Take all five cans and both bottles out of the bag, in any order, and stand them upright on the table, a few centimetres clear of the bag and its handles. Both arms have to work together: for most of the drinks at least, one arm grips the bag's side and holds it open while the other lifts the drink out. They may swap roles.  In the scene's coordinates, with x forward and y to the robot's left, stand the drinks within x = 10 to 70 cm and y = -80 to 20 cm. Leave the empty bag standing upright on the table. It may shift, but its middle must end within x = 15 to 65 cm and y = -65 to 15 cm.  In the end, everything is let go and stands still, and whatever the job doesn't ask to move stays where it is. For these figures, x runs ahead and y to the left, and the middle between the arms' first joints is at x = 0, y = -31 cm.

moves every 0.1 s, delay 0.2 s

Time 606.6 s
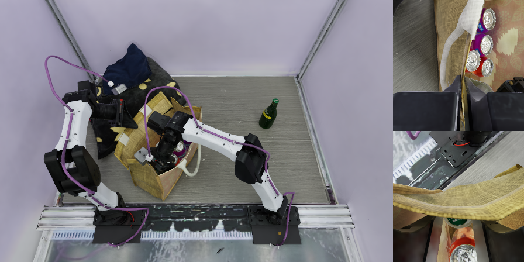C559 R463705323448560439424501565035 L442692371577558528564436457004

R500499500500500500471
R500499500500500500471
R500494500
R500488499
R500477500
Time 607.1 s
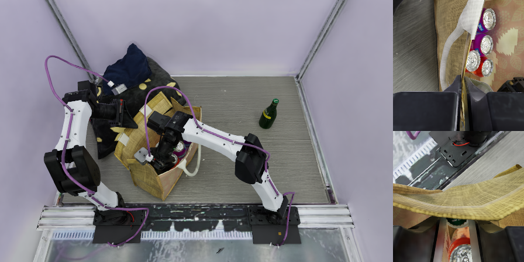C559 R463705323448560439424501565030 L442692371577558528564436457004

R497466500499500503490
R496453502497503507490
R498445504496506510490
R501435509494512512490
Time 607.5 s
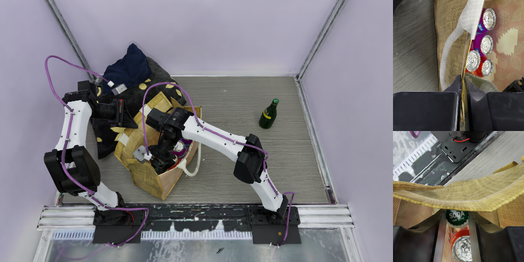C559 R464700324449563442425501566030 L442692371577558528564436457004

R503421513494517515490
R509400519495523519490
R513381521498527524490
R521373520500530524490
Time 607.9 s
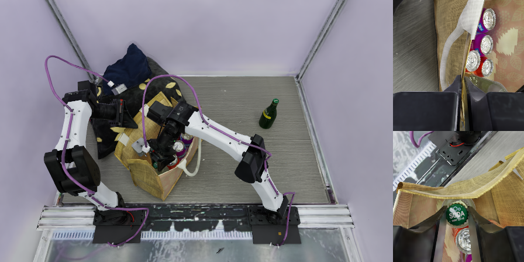C559 R465692326444562446433504574030 L442692371577558528564436457004

R526375522501533524490
R533384524502535521490
R538393524501536520490
R545400524502537519490
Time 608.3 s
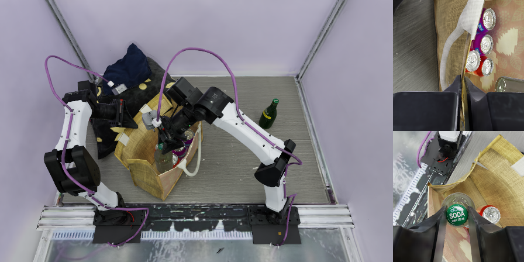C559 R473664331423554465457497590030 L442692371577558528564436457004

R554406523502538519490
R565415525503539518490
R572422526505539518490
R576438534507537516490
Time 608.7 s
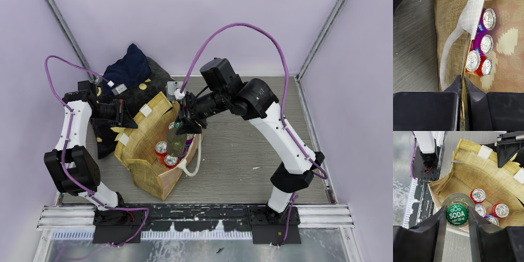C559 R487642337413548495492496600030 L442692371577558528564436457004

R576451542508534513490
R570468554509528510490
R563481562509523506490
R552496567509513503490
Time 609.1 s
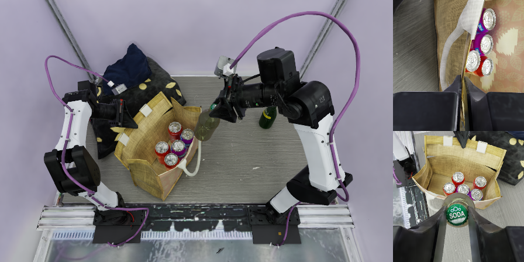C559 R513630346415544529531497595030 L442692371577558528564436457004

R543506566509504501490
R533519568508495499490
R528530569507489498490
R523540567507485497490
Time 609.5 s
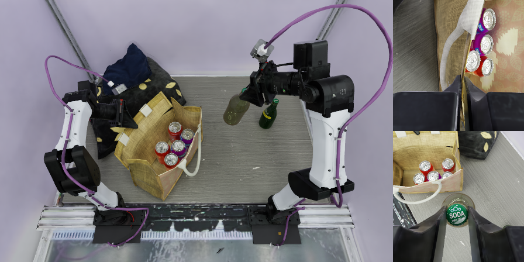C559 R535634364427548548554500584030 L442692371577558528564436457004

R521546564506483497490
R518552559506482498490
R516555556506482500490
R514558551506483501490
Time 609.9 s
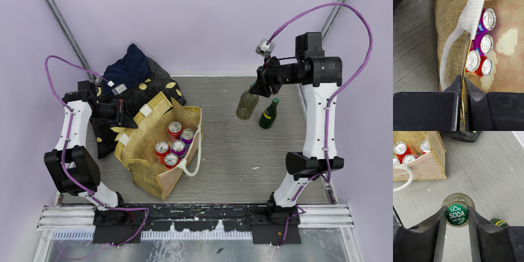C559 R547652382429558540550502587030 L442692371577558528564436457004

R512560548506483502490
R509559543507485503490
R506556540508486504490
R502550533509489506490
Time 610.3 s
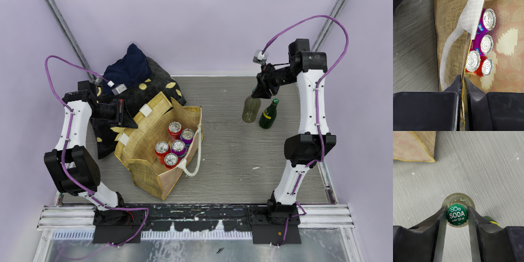C559 R554674394429565527540505592030 L442692371577558528564436457004

R500543529509492507490
R498534523510494508490
R497527520510496508490
R496520518509497508490
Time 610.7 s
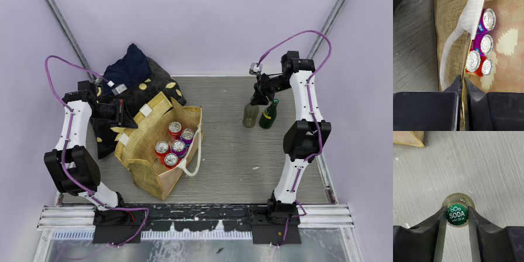C559 R557694400429567519531506595030 L442692371577558528564436457004

R495514516509498509490
R495507514509498509490
R495506512509498509490
R495501510508498509490
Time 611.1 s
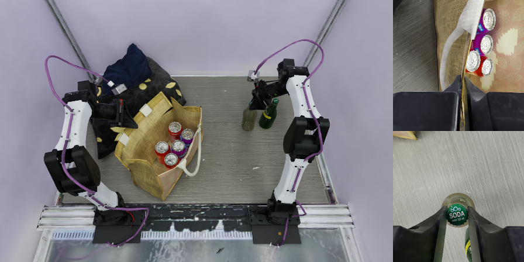C559 R557704402429567518530505595030 L442692371577558528564436457004

R495499509508499509490
R496499507507499507490
R497499506506499506490
R497499506505499505490
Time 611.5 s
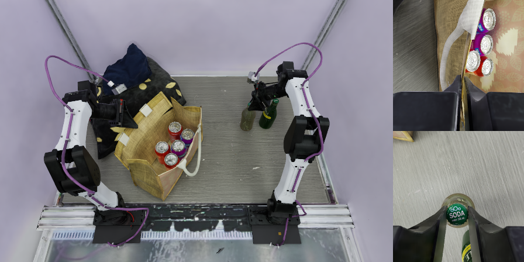C559 R556706403426565520529504596030 L442692371577558528564436457004

R498499506504499505490
R498499506504499505490
R498499506504499505490
R498499506504499504490
R498499504503499503490
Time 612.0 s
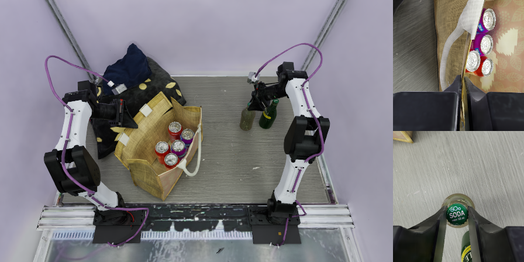C559 R556706403425563521529503596030 L442692371577558528564436457004

R498499503502499502490
hold
hold
hold
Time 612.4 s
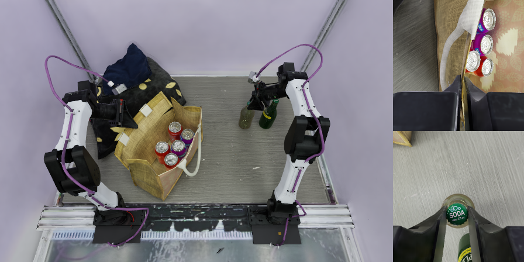C559 R556706404424561522528501596030 L442692371577558528564436457004

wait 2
R500499500500500501540
R500499500500500501540
R500499500500500501540
R503503499499501498513
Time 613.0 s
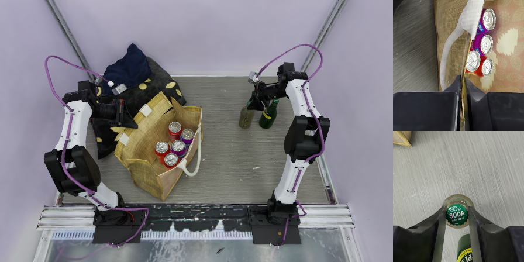C559 R555705405423559522528500596048 L442692371577558528564436457004

R504504499498501497509
R504505499498501496505
R504504498498501496500
R504504499498501496500
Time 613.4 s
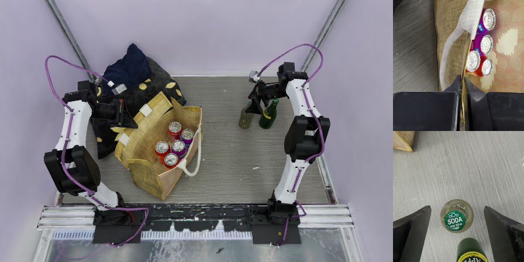C559 R554704405421557522527500596077 L442692371577558528564436457004

R504504498498501497500
R503496499
R502489500
R500475500
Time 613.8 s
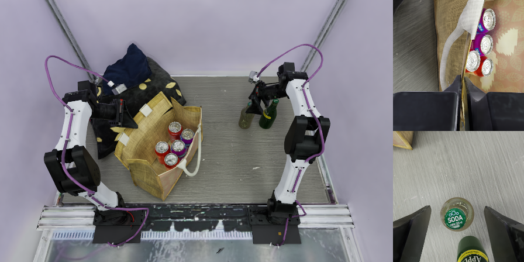C559 R555705405422559522528501596078 L442692371577558528564436457004

R498468498
R489460491498499499500
R480457484497498499500
R464456474496495498500
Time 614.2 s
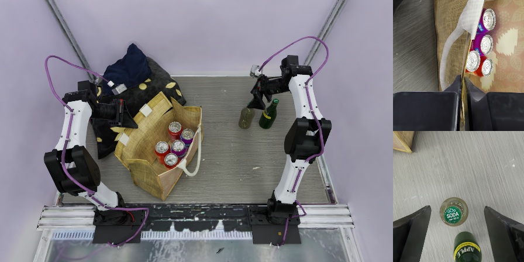C559 R556695406423559525528495596078 L442692371577558528564436457004

R447455465496493497500
R433459457496491496500
R429462452497491495500
R428465448500491494500
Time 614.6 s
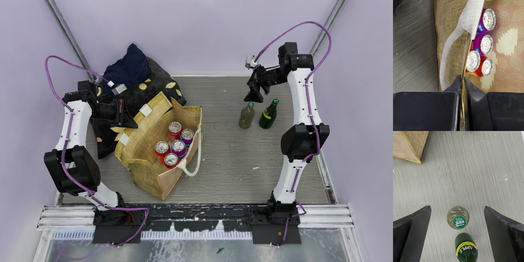C559 R546680402423560522522491597078 L442692371577558528564436457004

R429466448503492493500
R429475448504492492500
R428483451505492492500
R429500455504492490500
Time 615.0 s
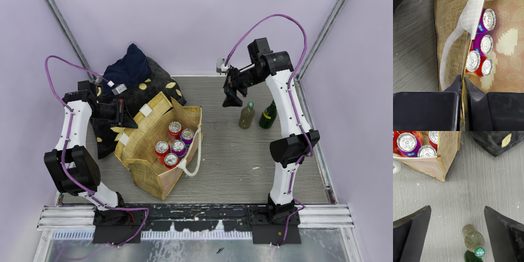C559 R521670387425565512506489599078 L442692371577558528564436457004

R429510460505491489500
R432525467506490488500
R434540473505489486500
R445559480502489483500
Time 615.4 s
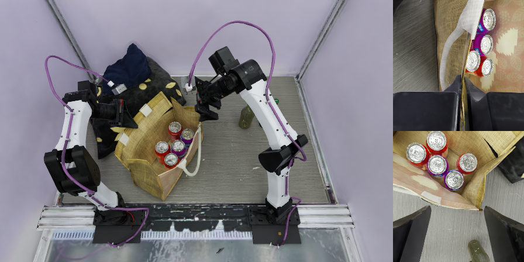C559 R499669369431572503488485598078 L442692371577558528564436457004

R455568485501489481500
R470566492501489483500
R481561495500488484500
R490554498500489487500
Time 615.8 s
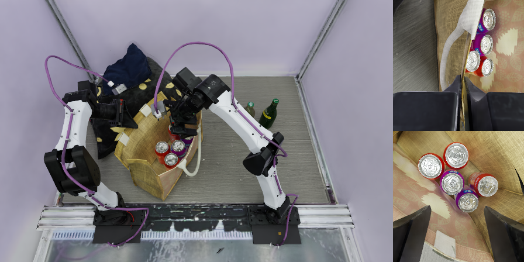C559 R483684359444583493471489595078 L442692371577558528564436457004

R494550499499490488500
R496540497499492490500
R496532497499493493500
R497524496499495494500
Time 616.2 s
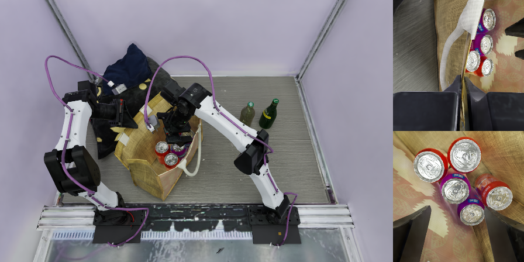C559 R481698359456589487462494592078 L442692371577558528564436457004

R498519495499497496500
R497515495499497496500
R497514495499498497500
R496511496500498498500
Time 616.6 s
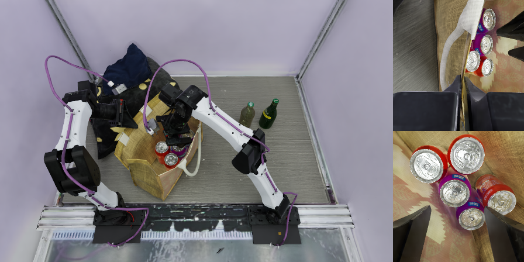C559 R481702359459590486459495591078 L442692371577558528564436457004

R496511496500498498500
R496510496
R497507498
R498505501
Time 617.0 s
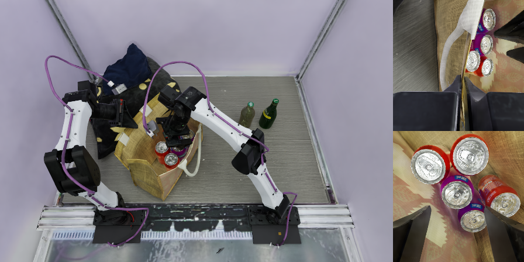C559 R480703358460591485457496590078 L442692371577558528564436457004

R499504502
R500502502
hold
hold
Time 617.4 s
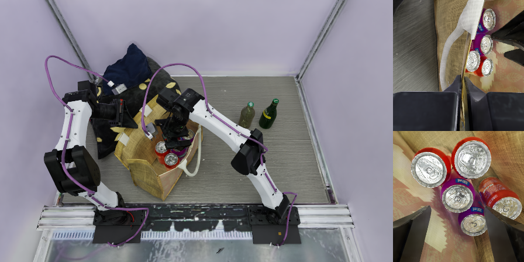C559 R480705357461591485456496590078 L442692371577558528564436457004

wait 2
R501504501499500499500
R501509501499499498500
R502518501498498497500
R502526501498497496500
R502531501498498496500
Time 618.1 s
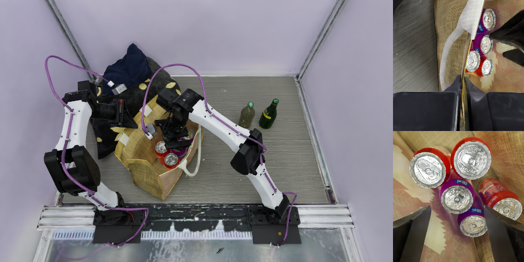C559 R480706357462591484456497590078 L442692371577558528564436457004

R500532502
R500528503
R499522504
R498511504502500502500
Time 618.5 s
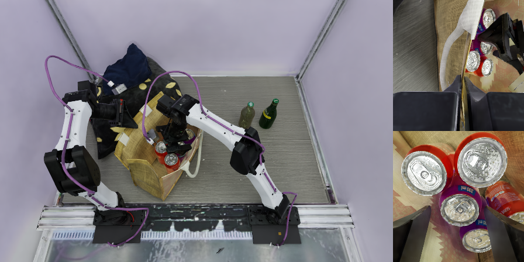C559 R481717357467592480454502589078 L442692371577558528564436457004

R499505503502500502500
R501498501
R503495500
R504492499
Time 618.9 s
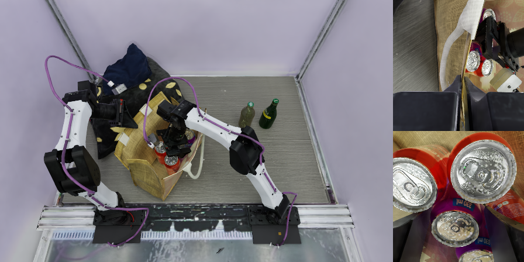C559 R480724357466592481454502589078 L442692371577558528564436457004

R504491499
R505491498
R505491498
R505491498
R504491498
R504492498
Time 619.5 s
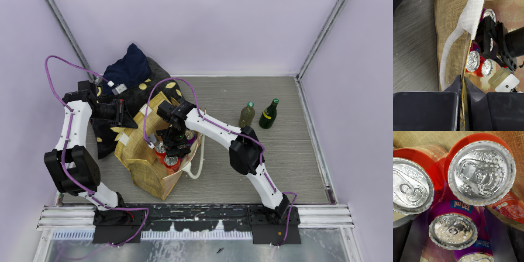C559 R479724358466592481454501589078 L442692371577558528564436457004

R503493498
R503495498
R502498498
R502501498
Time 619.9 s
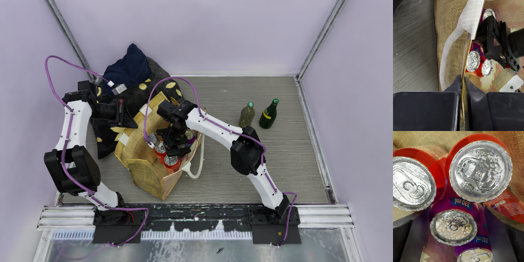C559 R479722358465592482453499589078 L442692371577558528564436457004

R501502499
R501502499
R501502499
R500502500
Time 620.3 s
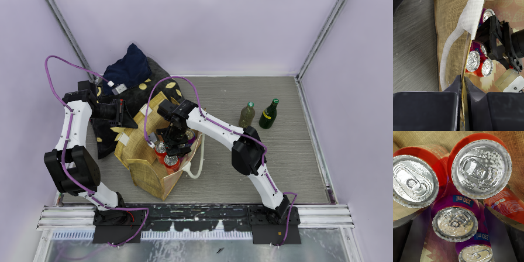C559 R480721357465592482453499589078 L442692371577558528564436457004

R500502500
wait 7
R500502501500500500460
R500502501500500500460
R499501501500500501460
